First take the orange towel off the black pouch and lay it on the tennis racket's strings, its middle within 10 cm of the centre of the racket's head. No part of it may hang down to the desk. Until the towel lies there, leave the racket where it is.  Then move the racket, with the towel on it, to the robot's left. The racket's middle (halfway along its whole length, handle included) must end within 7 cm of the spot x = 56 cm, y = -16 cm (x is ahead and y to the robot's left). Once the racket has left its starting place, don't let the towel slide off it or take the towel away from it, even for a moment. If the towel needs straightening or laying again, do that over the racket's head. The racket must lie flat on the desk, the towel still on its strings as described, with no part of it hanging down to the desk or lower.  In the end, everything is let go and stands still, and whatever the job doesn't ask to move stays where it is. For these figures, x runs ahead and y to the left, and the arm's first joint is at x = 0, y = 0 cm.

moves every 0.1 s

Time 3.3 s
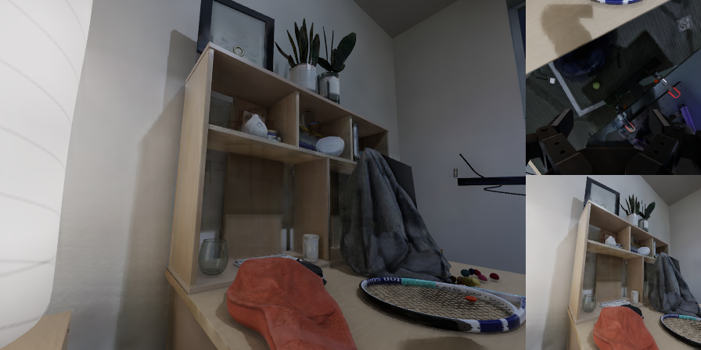C491 R630475310500600498599500517085

R497499505502498502500
R494497510503497503500
R491496514504496504500
R491497514504496504500
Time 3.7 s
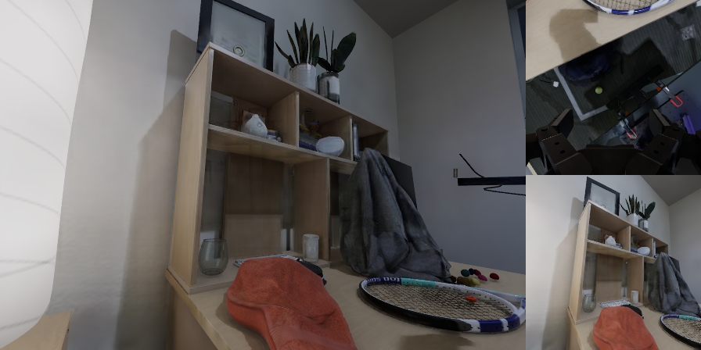C491 R628473314496600502598503520085

R492498514504495504500
R495499509503497503500
R495500508502497503500
R494499510503497503500
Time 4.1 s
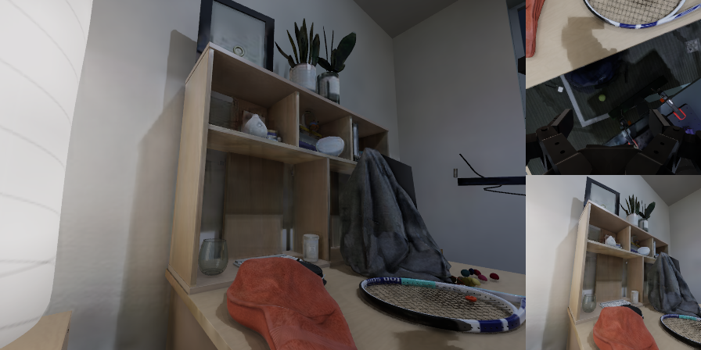C491 R625472318491599507597507525085

R492499513504495504500
R492499513504496504500
R492499513503496504500
R495501509502497502500
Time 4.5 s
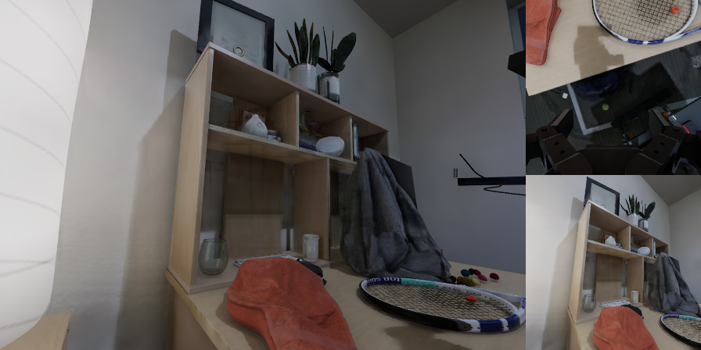C491 R622471323486598511595510531085

R495501509502497502500
R494500510503497503500
R492499513503496504500
R492499513504495504500
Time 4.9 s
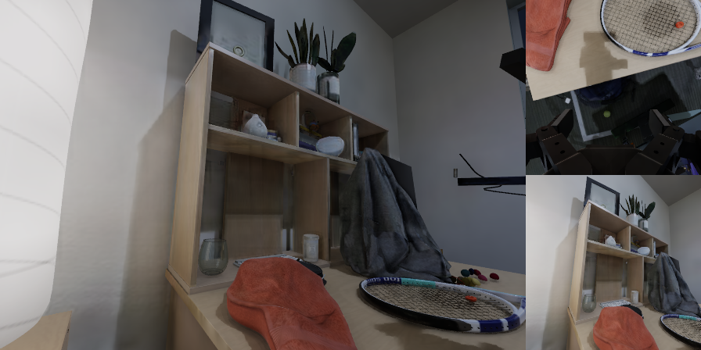C491 R620469327481597515593512535085

R492500513504495504500
R495501508502497503500
R495501509502497503500
R495501509502497502500
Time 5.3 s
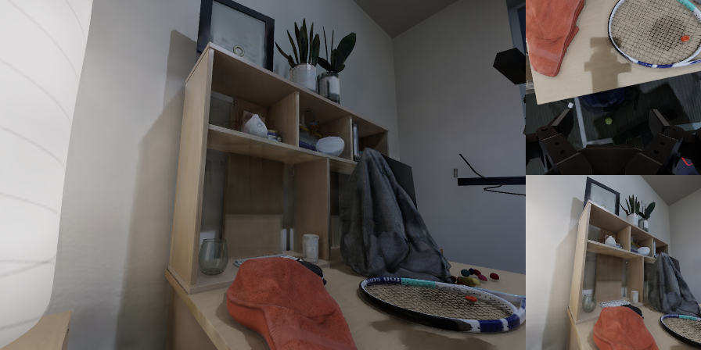C491 R617468331477595518590515540085

R493499512503496503500
R494500510502497503500
R494500510503497503500
R495500510503497503500
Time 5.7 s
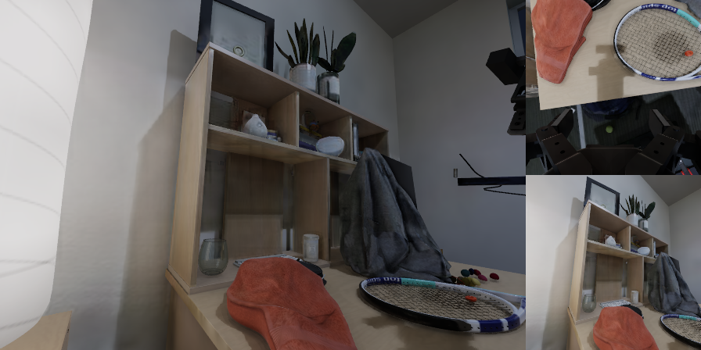C491 R615467335472594522588516545085

R496501507502497502500
R497502506501498502500
R497502505501498501500
R497502506501498502500
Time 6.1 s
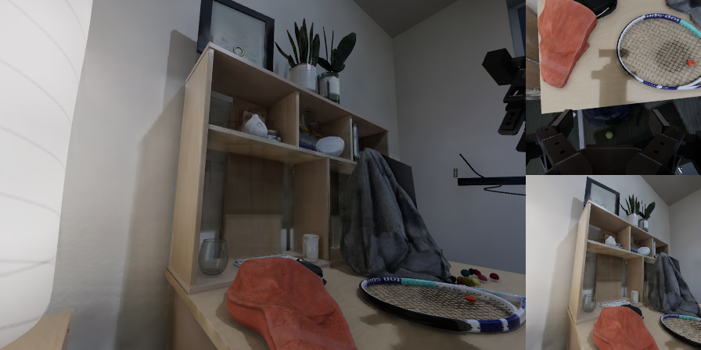C491 R613466337469592523586517548085

R497502505
R497502505501499502500
R497502504
R498502504501498501500
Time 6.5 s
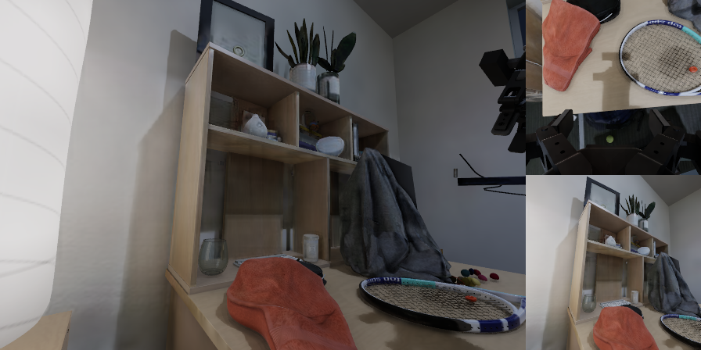C491 R612466339467591524585518549085

R498502503
R498501503501498501500
R498502502
R499502502
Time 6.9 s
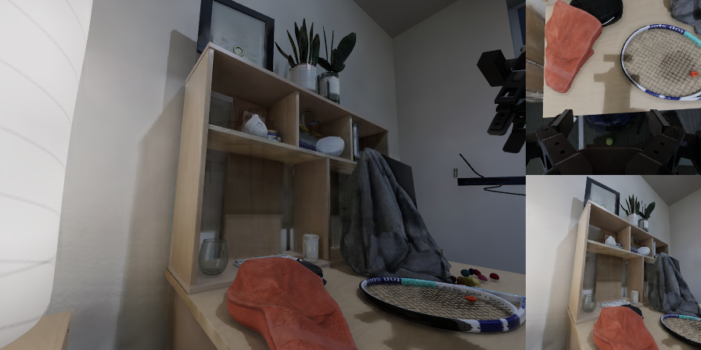C491 R612466340465590525584518551085

R499502502500499501500
R499502502
R499501502
R499502502500499500500
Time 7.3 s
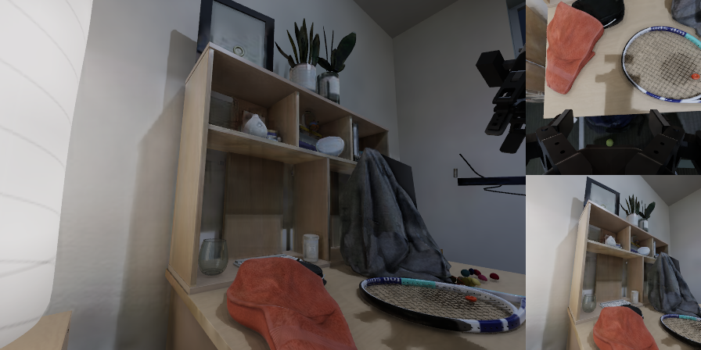C491 R611465341464590525583519552085

R499502502
R499502502501499501500
R499502502
R499501502
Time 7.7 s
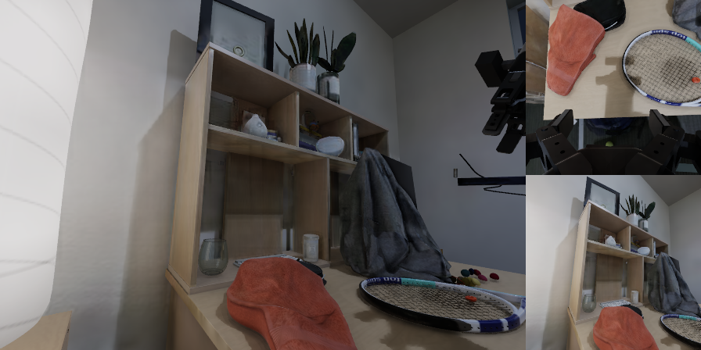C491 R611465342463589526583519553085

R499502502
R499501502500499501500
R499502501
hold
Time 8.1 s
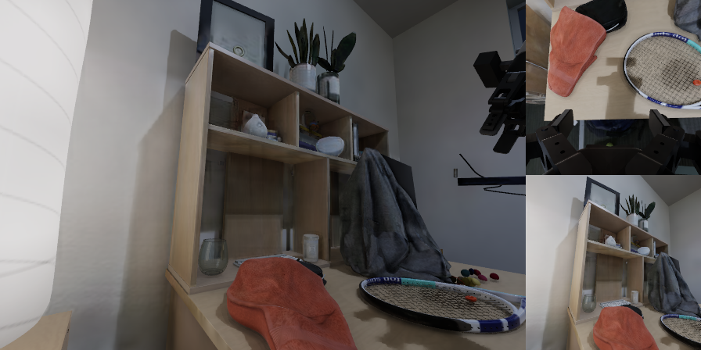C491 R610465343462589526582519554085

R501503499
R501503499
R501503499
R500502499
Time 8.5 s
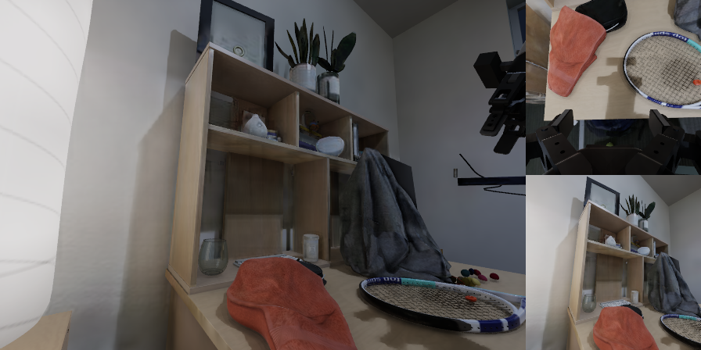C491 R610465342462589526582519554085

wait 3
R497505501499501501500
R493509503498502502500
R490513504497502502500
R489513504497502502500
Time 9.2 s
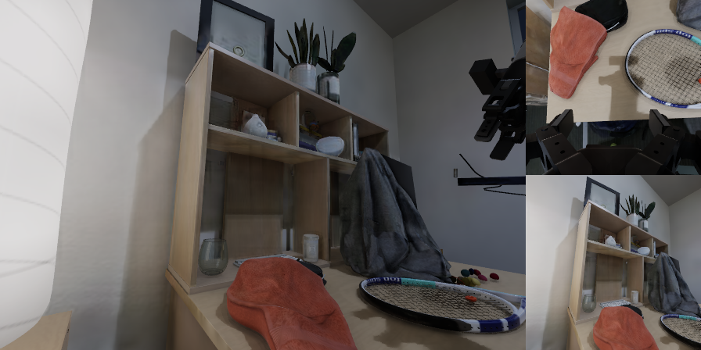C491 R608469344461589525583522552085

R489513504497501503500
R489513504497502503500
R489513504497502503500
R491512504497502502500
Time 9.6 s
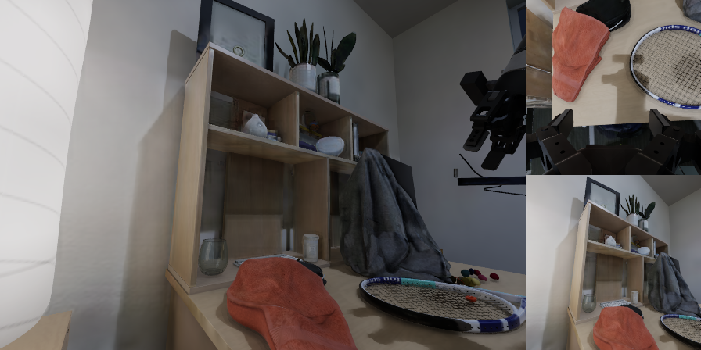C491 R604473345458588522583527549085

R491512504497501502491
R491512504497501503491
R489513504497502503492
R489513504497502503500
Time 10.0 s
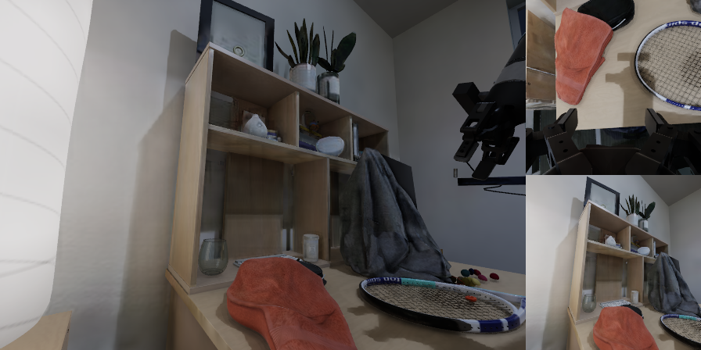C491 R601477347456587520583531546076

R489514505497502502500
R490514505497502503500
R489514504497502503500
R491511503497501503500
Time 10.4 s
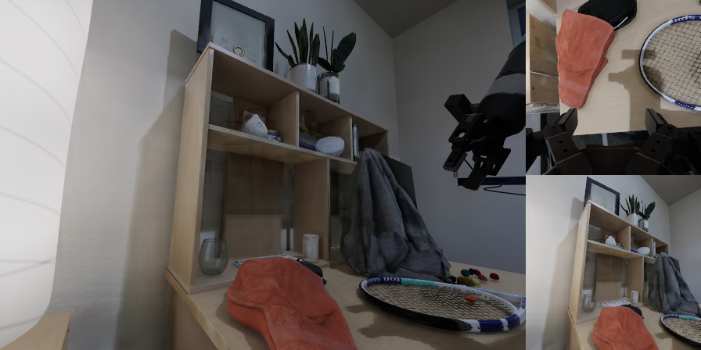C491 R597481348453586518583536543076

R491511503497501502500
R491512504497502502500
R490514504497502502500
R489514504497502503500
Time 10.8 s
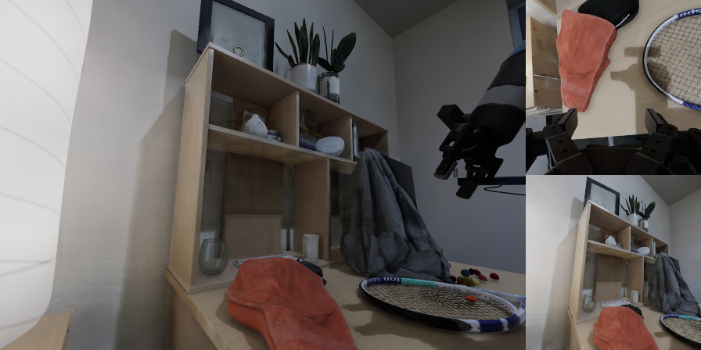C491 R594485350451586516583539540076

R489513504497501503500
R489513504497502503500
R489513504497502503500
R490511503497502502500
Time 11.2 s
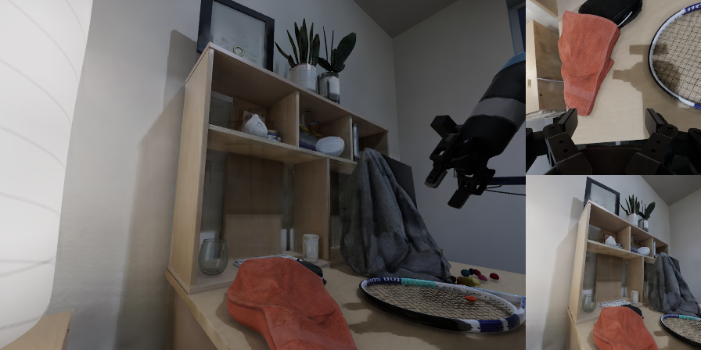C491 R591490351448584515582544537076

R491512504497501502491
R490512504497501502491
R489513505497502503492
R489513504497502503500
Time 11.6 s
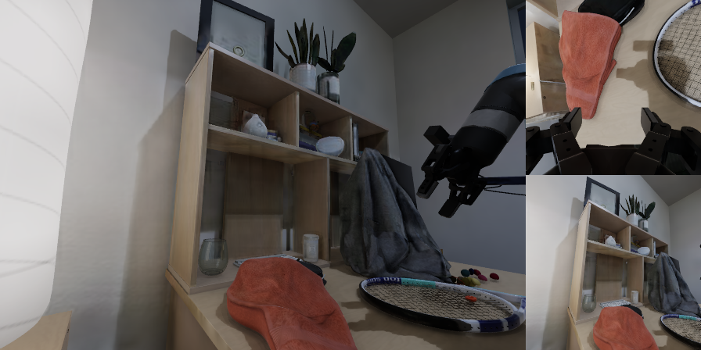C491 R588494353446583513581548533067

R489512504497502503500
R489513504497502503500
R489513504497502503500
R490511504498501503500
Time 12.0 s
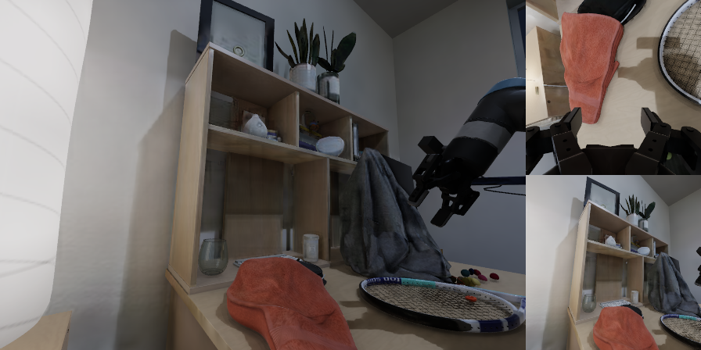C491 R584498355443582511580552530067

R490511504498501502500
R490511504497501502500
R489513504497502503500
R489512505497502503500
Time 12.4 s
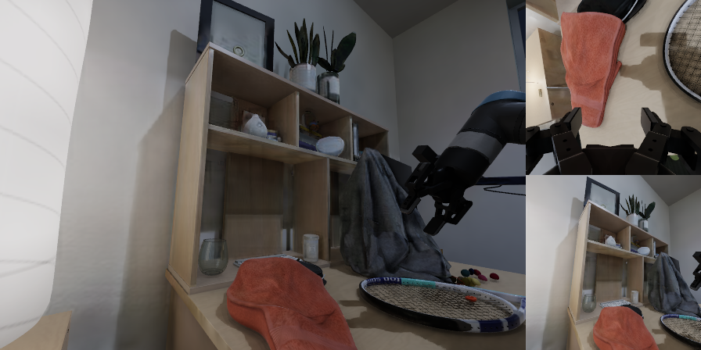C491 R581503356441580510579555526067

R488512505497502503500
R488512505497502503500
R488512505497502503500
R490510505498501503500
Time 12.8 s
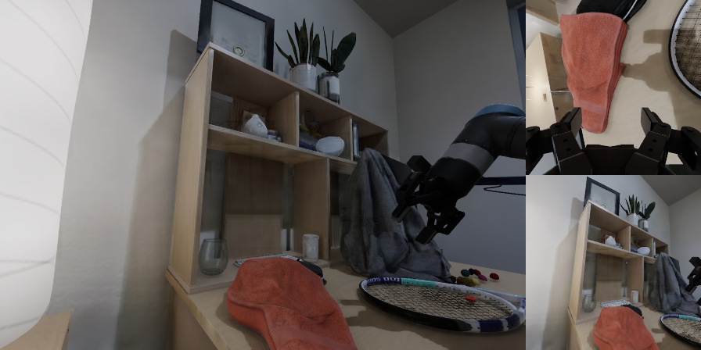C491 R577507358438578508578559522067

R490510504497501502492
R490510504498501503492
R489512505497502503492
R489512506497502503500
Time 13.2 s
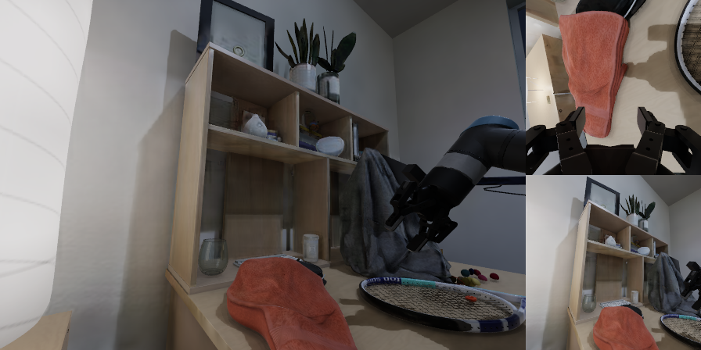C491 R574510359436577507576562520059

R488513505497502503500
R488512505497502503500
R488512505498502503500
R490510505498501502500
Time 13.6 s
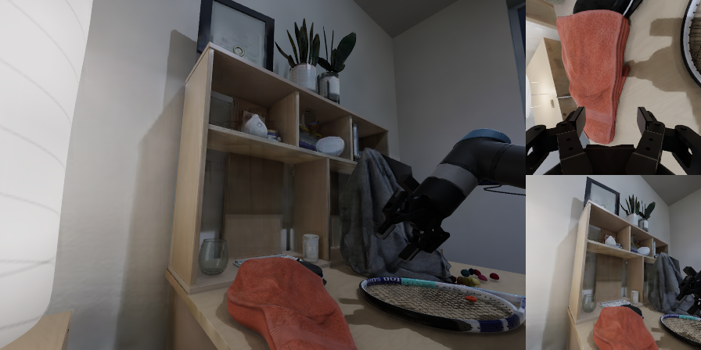C491 R570516361433574506574565515058

R490510505498501502500
R489510505497501503500
R488511505497502503500
R488512505497502503500
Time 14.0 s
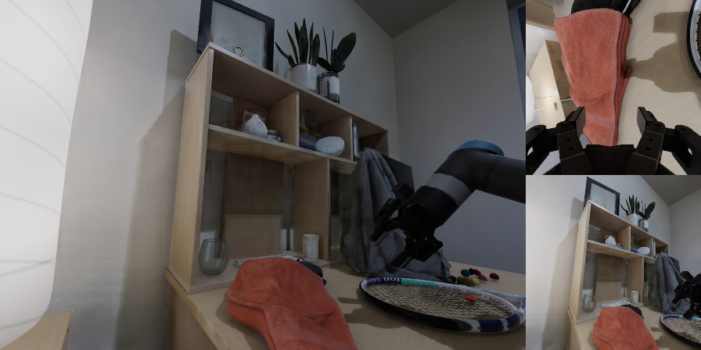C491 R567520362431572505572568511058

R488512505497502503500
R488512506497502503500
R488511506498501503500
R490510505498501502500
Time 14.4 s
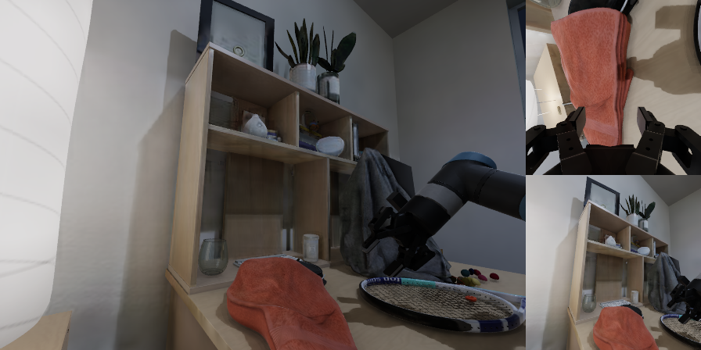C491 R564524364429570504570571507058

R491509504498501502491
R491508504498502502491
R491508504498501502492
R491507503499501502500
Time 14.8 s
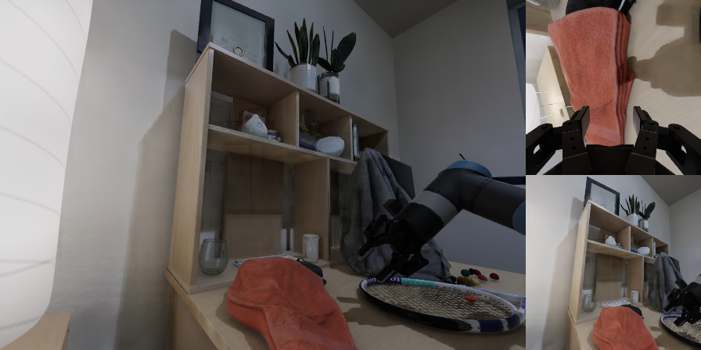C491 R561527365427569503569572504050

R492506503499501502500
R493506503
R494506503498500502500
R494505502
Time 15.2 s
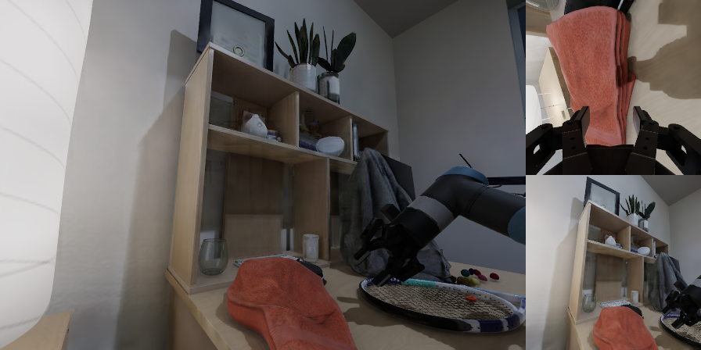C491 R559529366426567503567574502050

R494504502499501501500
R495504503
R496504503499501501500
R496503503
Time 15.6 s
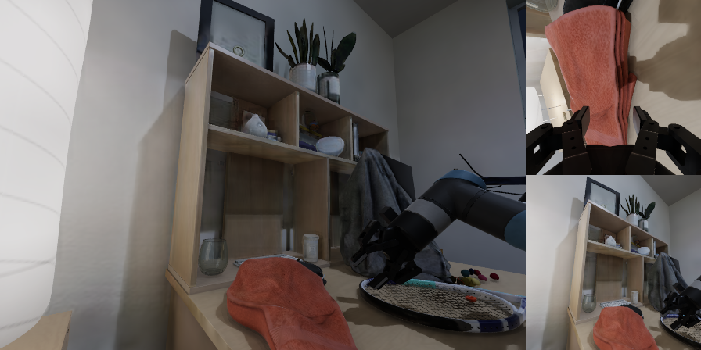C491 R558531366425567503567575501050

R496503502
R497503503
R497503502500501501500
R497502502
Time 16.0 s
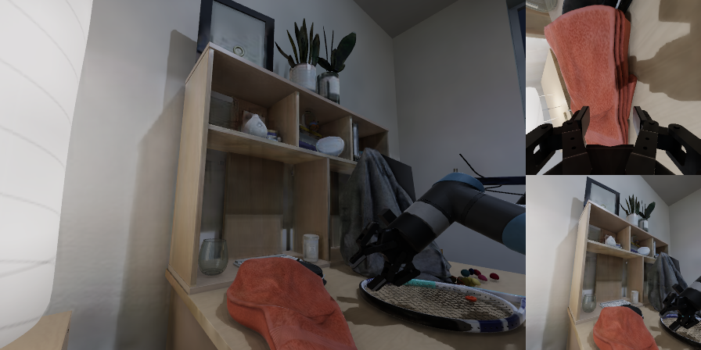C491 R557531367425566503566575500050

R497502502
R497503502
R497503502499500501500
R496502501
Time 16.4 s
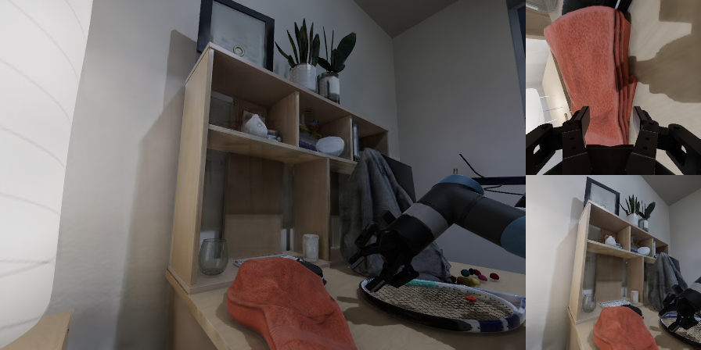C491 R557532367424565503565576499050

R497502501
R497502502
R497503502
R497503503499501500500
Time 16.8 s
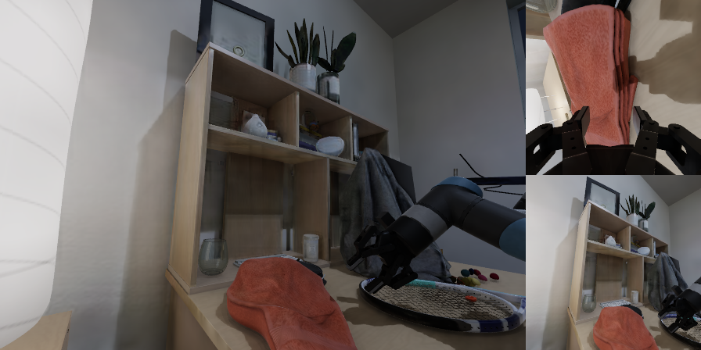C491 R556533367424565502565576499050

R497502502
R498501502
hold
hold
hold
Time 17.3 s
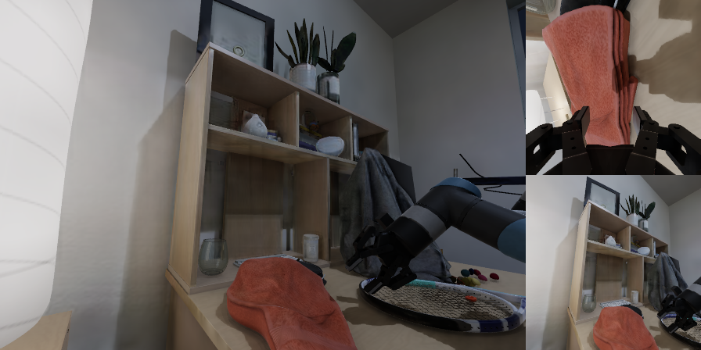C491 R556533367424565502565576498050

hold
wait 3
R495504500
R491508501500499501500
R487511501
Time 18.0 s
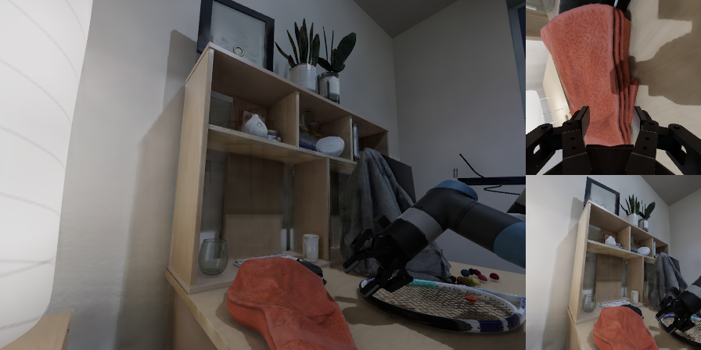C491 R554535368424565502565576498050

R488511502
R487511501
R491507501
R491507501
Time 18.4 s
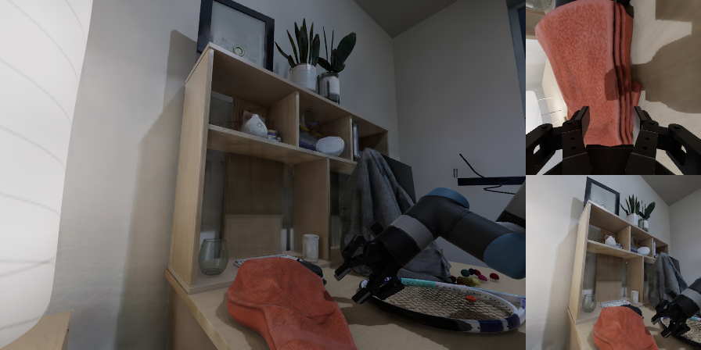C491 R550538368424565502564576498050

R491508501
R489510501
R490509501
R491508501501500500500
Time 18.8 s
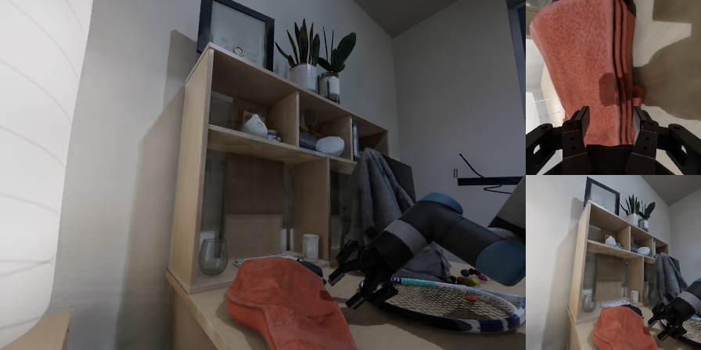C491 R546542369424564502564576498050

R492507501
R493506500
R494505501
R494505500
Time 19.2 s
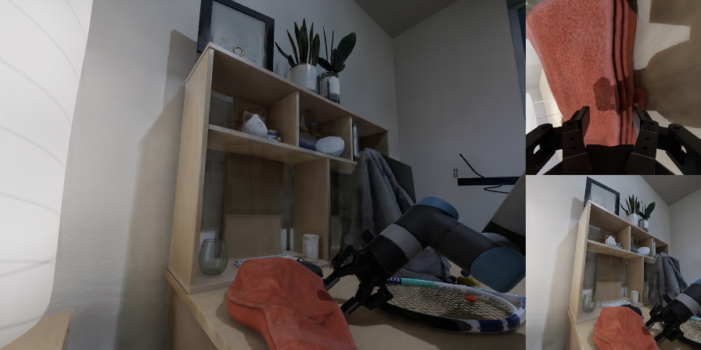C491 R544544369424565502565576499050

R494505500
R495505500
R496504500
R496503500
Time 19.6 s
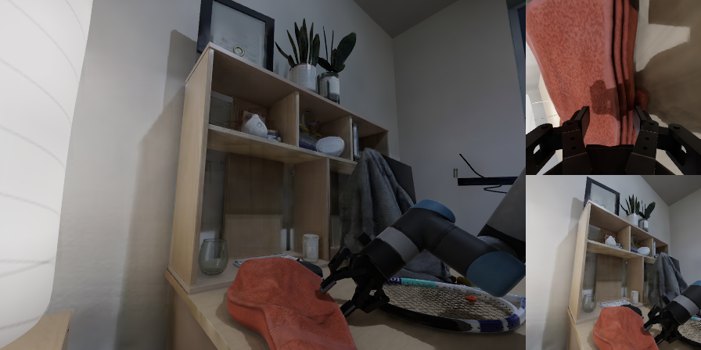C491 R542545369424565502565576499050

R497502500
R497503500
R498503500
R497503500
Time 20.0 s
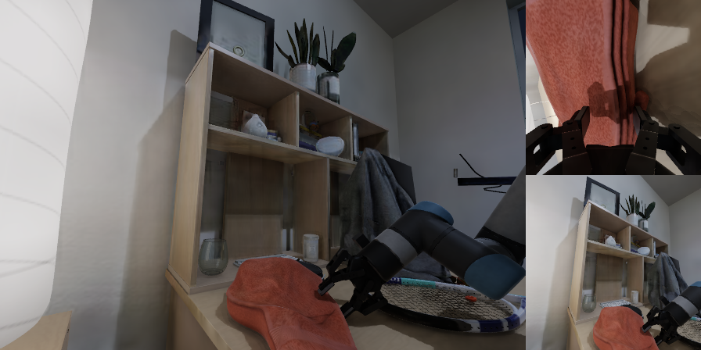C491 R541546369424565502565576499050

R497502500
R497502500
R498502500
R498502500
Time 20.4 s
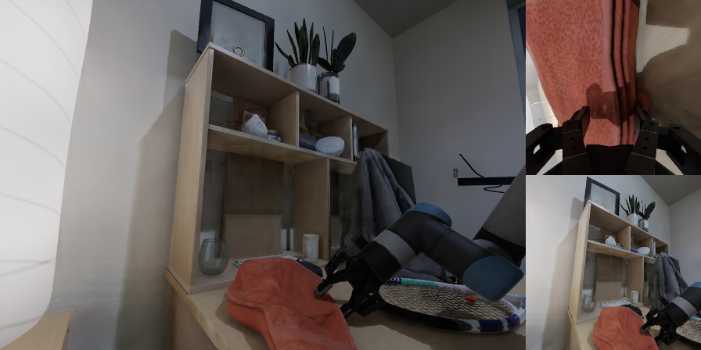C491 R540547369424565502564576499050

R498502500
R498502500
R498502500
R498502500
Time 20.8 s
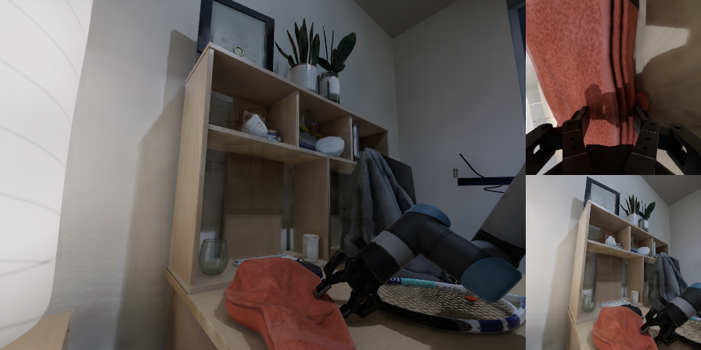C491 R540548369424564502564576499050

R498503499
R498503499
R498503499
R499502500500499500460
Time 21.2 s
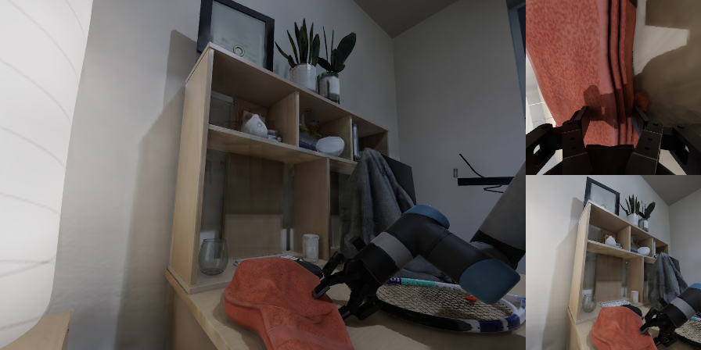C491 R539548369423564502564577499049

R500501500500499500460
R500501499500500500460
R501502500499500500466
R501502500499500500475
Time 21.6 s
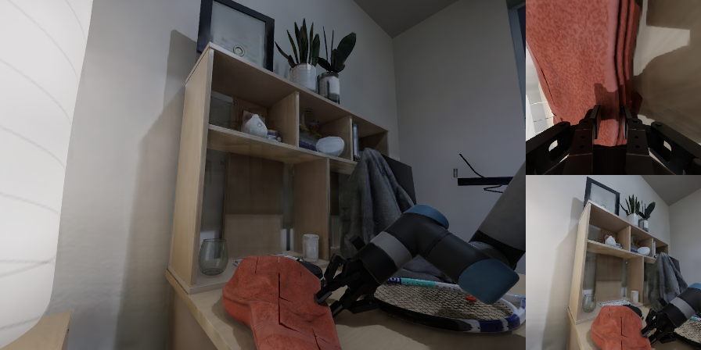C491 R538548369423564502564577500024

R501503499499500500475
R502503499500500500476
R502503499
R502503499
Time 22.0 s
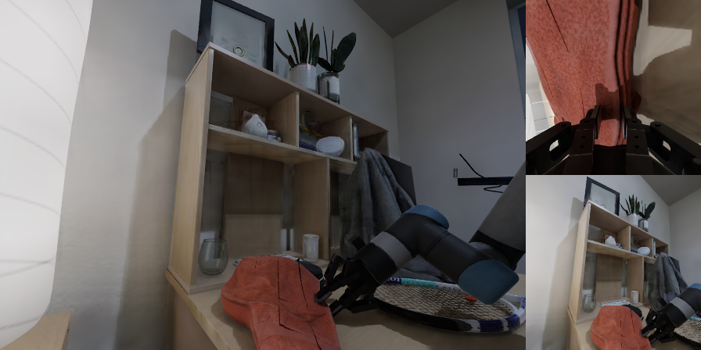C491 R538548369423563502563577500023

R502503499
R502503499
R502503499
R502503499
R502503499
R502503499
R502503499
R502503499
R502504499
R502504499
R502504499
R502504499
R502504499
R502504499
R502504499
R502498499
R502492499
R502486499
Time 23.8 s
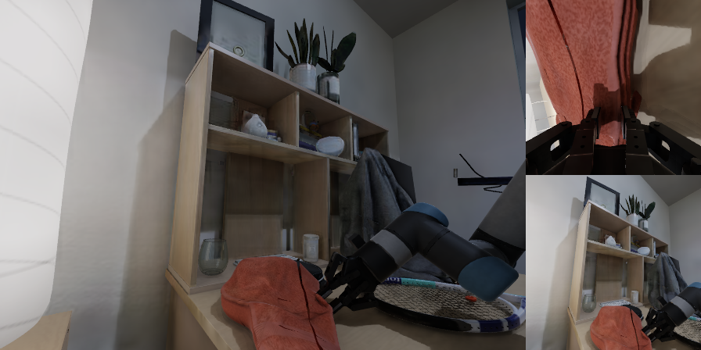C491 R538546369423564502564577500021

R501487500
R502485500
R502483500500501502490
R503479501500501503490
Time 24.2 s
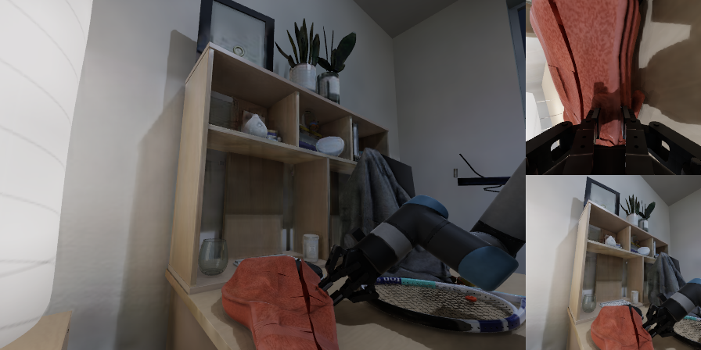C491 R539542369423563502563577499021

R503479501500501504490
R503478501500500503490
R503478501500500504490
R503479502500500503490
